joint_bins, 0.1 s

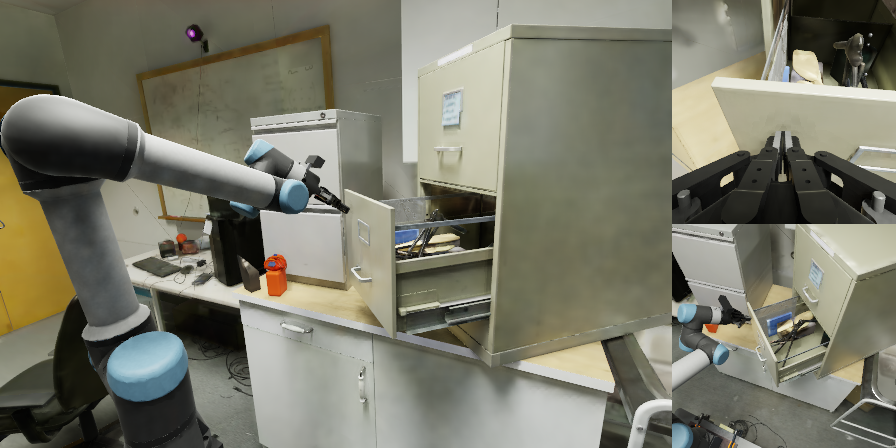R joints -190 -95 116 -161 -111 17, 566 -57 384, 63 -49 -60, -61 -80 1, 1. Camera -228 -553 563, 81 53 -23, 54 -84 -6

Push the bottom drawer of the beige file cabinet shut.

127 130 127 128 129 127 1
